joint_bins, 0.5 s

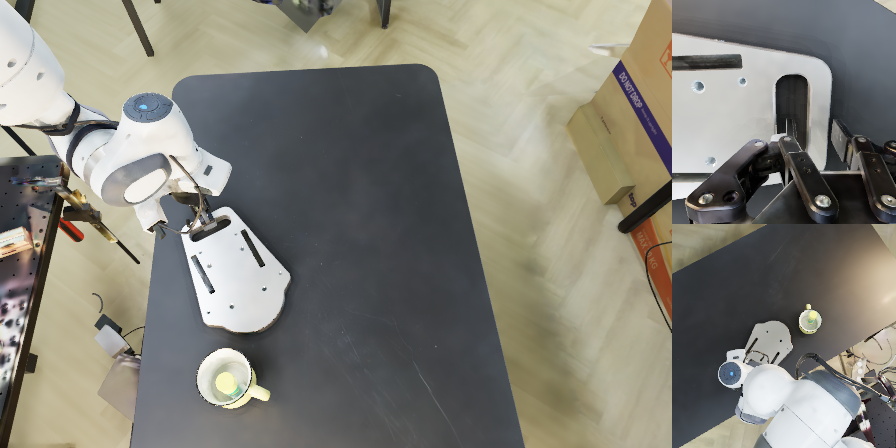R joints 15 41 4 -131 -25 171 17, 446 194 33, 0 -1 -100, -43 90 -1, 34. Camera 691 -291 907, 3 46 -89, 100 -7 0

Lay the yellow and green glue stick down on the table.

113 119 129 145 124 72 78 199
